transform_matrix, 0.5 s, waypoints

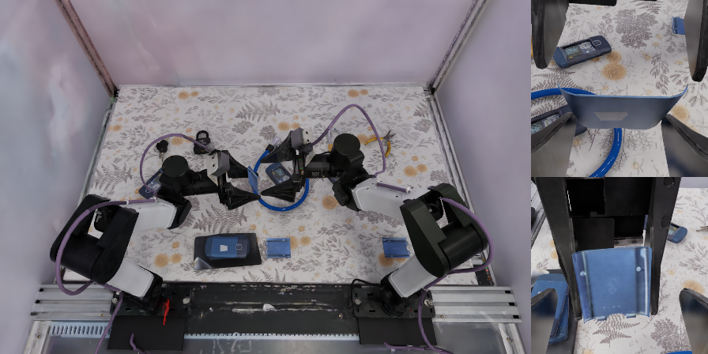R 258 12 215, -4 100 2, 100 4 1, 84. L 254 41 174, 12 -99 -1, -99 -12 2, 58. Camera -176 -5 950, 50 2 -86, 1 -100 -2
right matrix: -0.008 0.999 -0.039 0.258 -0.021 0.039 0.999 0.012 1.000 0.009 0.020 0.215; gripper: 0.084
left matrix: 0.020 -0.992 0.125 0.254 -0.003 -0.125 -0.992 0.041 1.000 0.019 -0.006 0.174; gripper: 0.058

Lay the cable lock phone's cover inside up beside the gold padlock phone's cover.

right matrix: 0.013 0.993 -0.117 0.256 -0.013 0.117 0.993 0.038 1.000 -0.011 0.014 0.215; gripper: 0.085
left matrix: 0.021 -0.992 0.126 0.255 -0.010 -0.126 -0.992 0.041 1.000 0.019 -0.013 0.174; gripper: 0.018
